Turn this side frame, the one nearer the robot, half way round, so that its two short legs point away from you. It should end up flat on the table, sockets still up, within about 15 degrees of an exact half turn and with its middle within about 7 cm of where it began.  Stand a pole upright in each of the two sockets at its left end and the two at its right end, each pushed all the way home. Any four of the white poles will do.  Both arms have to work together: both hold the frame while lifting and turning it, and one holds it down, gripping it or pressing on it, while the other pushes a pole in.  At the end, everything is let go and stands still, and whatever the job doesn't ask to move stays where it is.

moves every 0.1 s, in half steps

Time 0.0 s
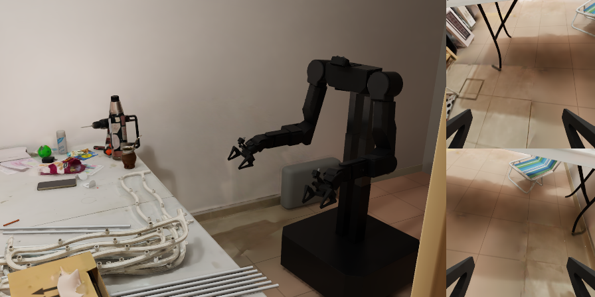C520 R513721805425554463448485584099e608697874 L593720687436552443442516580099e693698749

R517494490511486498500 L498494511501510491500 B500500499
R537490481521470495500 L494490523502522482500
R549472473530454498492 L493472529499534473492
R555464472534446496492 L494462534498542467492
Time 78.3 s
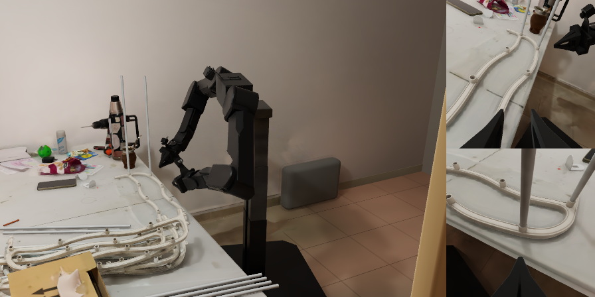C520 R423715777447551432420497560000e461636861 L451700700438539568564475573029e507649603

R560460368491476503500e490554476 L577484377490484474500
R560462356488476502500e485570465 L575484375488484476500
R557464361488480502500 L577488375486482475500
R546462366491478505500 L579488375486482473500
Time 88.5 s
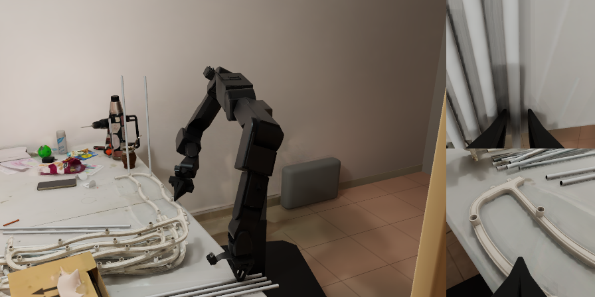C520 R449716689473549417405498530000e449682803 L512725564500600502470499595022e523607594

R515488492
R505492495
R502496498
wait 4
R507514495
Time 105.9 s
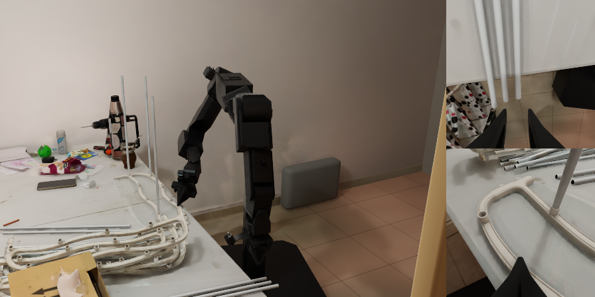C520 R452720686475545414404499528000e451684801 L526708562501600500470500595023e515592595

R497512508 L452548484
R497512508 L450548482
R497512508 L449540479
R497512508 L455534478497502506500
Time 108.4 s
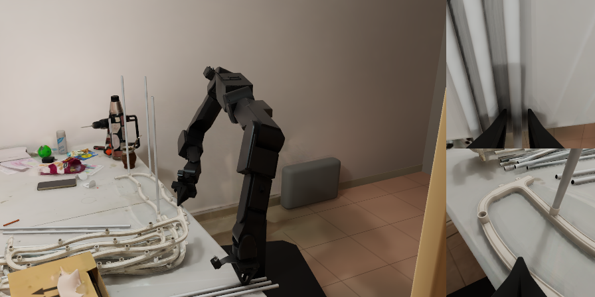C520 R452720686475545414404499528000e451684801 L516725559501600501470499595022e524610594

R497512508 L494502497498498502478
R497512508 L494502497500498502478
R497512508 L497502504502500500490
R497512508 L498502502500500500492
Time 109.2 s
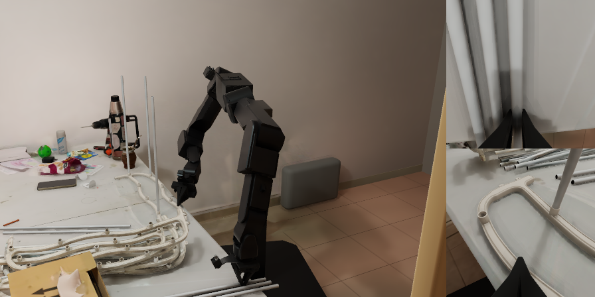C520 R452720686475545414404499528000e451684801 L515724558495600498468500595009e523608594

R497512508 L541426519496504513492
R497512508 L550414514490504521492
R497512508 L549422520491504531492
R497512508 L548436528489502539492
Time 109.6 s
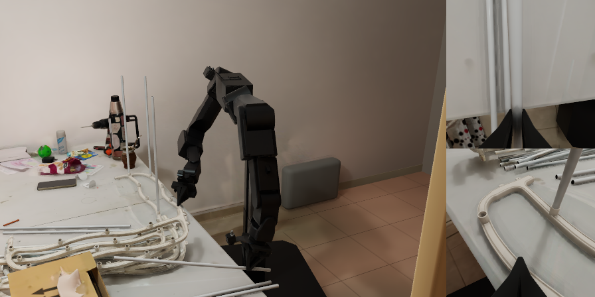C520 R452720686475545414404499528000e451684801 L519710559467594489469501595009e516597594

R497512508 L540446539489500539492
R497512508 L531448548489502539492
R497512508 L496450585496514534492
R497512508 L472454619502524527492
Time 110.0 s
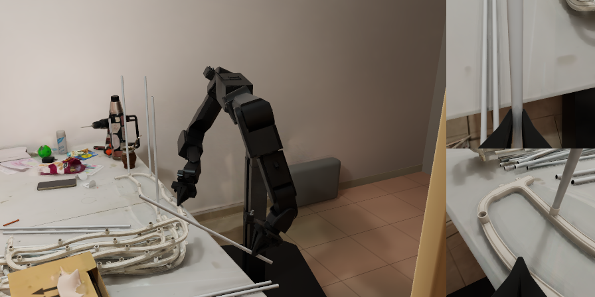C520 R452720686475545414404499528000e451684801 L521702570440579485477501597009e515597594

R497512508 L442454640506524527492
R497512508 L434460643506524525492
R497512508 L433464647506524525492
R497512508 L431464647506522527492
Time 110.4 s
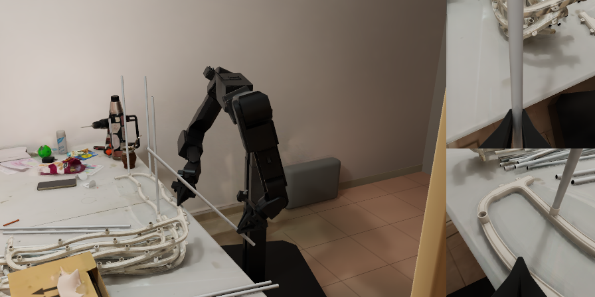C520 R452720686475545414404499528000e451684801 L510696595425566498497500600009e514592595

R497512508 L425462646506524527492
R497512508 L423462643506524527492
R497512508 L421466643509524530492
R497512508 L421472645511524530492
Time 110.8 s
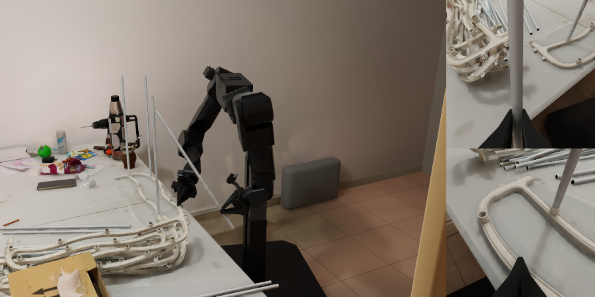C520 R452720686475545414404499528000e451684801 L496690620415550513517503599009e515594595

R497512508 L418478642517522533492
R497512508 L414476640522522538492
R497512508 L407478631522522538492
R497512508 L408480627520524538492
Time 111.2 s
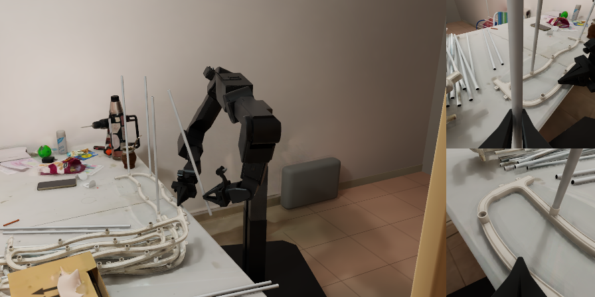C520 R452720686475545414404499528000e451684801 L479688646409526533534499594009e521608594

R497512508 L413478611518522537492
R497512508 L421484598517520533492
R497512508 L439494575513518529492
R497512508 L453504549509512522492
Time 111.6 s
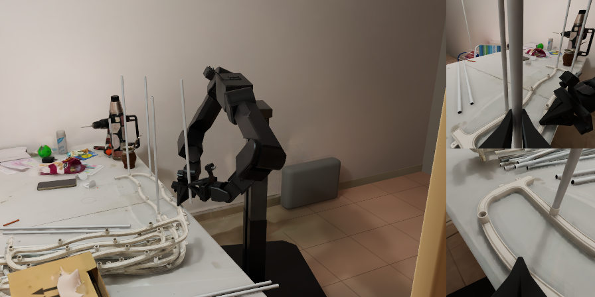C520 R452720686475545414404499528000e451684801 L465686665412501547547499588009e526627595

R497512508 L473522526502506511492
R497512508 L481530515
R497512508 L493538507
R497512508 L498536502
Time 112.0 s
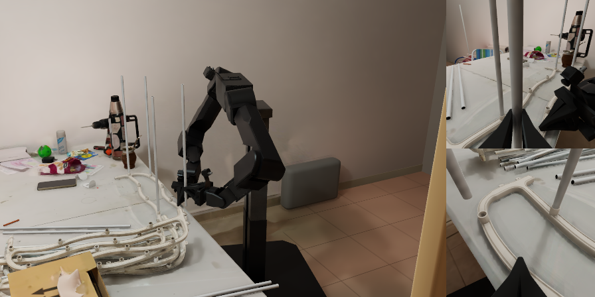C520 R452720686475545414404499528000e451684801 L461692668412498548548499588009e526636597

R497512508 L502524498
R497512508 L502510498
R497512508
R497512508 L504498503
R497512508 L504498503
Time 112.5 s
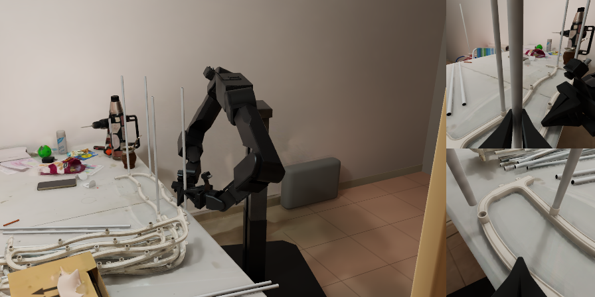C520 R452720686475545414404499528000e451684801 L461694667412498547547500588009e526638598

R497512508 L504498503
R497512508
R497512508
R497512508
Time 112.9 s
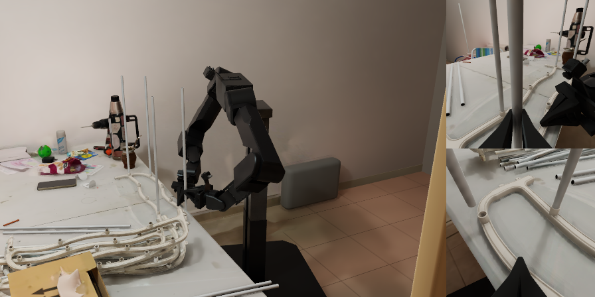C520 R452720686475545414404499528000e451684801 L461694668412498548548500588009e526638598

R497512508
R497512508
R497512508
R497512508
R497512508 L496502501
R497512508 L489506502
R497512508 L490510500
R497512508 L494516499
R497512508 L498522502
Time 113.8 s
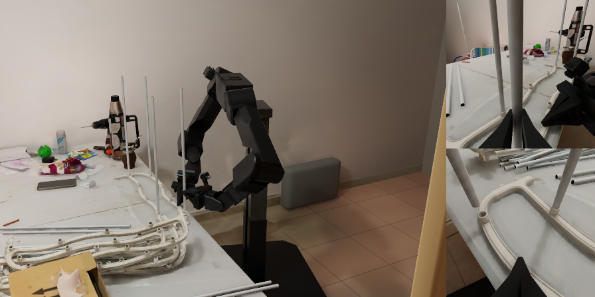C520 R452720686475545414404499528000e451684801 L460696667413499549549500587009e525638598

R497512508 L497520504
R497512508 L497520504
R497512508 L498520502
R497512508 L500516502
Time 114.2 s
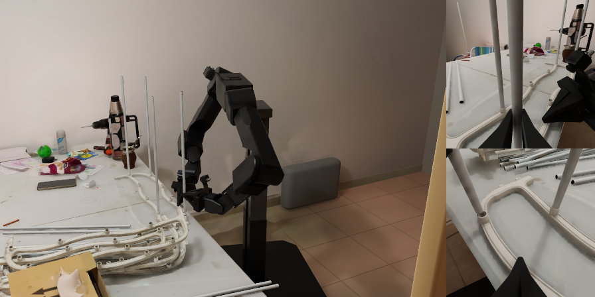C520 R452720686475545414404499528000e451684801 L460698667413499549549500587009e525640599

R497512508 L500510502
R497512508 L499506504
R497512508 L499506504
R497512508 L499506504
R497512508 L500506502
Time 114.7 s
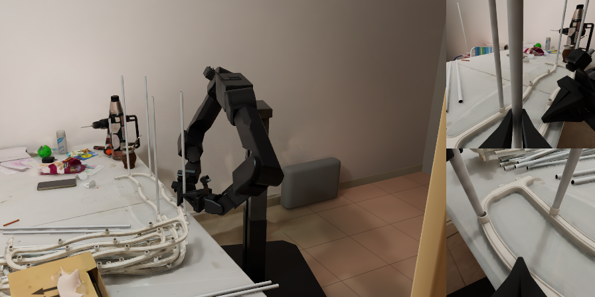C520 R452720686475545414404499528000e451684801 L460699668413498548548500587009e525641599

R497512508 L500504500
R497512508
R497512508
R497512508
R497512508
R497512508
R497512508
R497512508 L500510500
R497512508 L500518498
